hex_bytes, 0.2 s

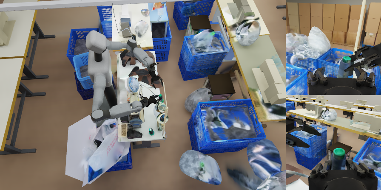R 148 1768 878, 72 44 53, 62 -8 -78, 38. L 139 1730 962, 39 26 -88, -90 -8 -42, 79. Camera 2148, -1 89 45, 100 1 0

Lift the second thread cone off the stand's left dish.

96D83D7CF8FE827774FFF8008008008008008001A7
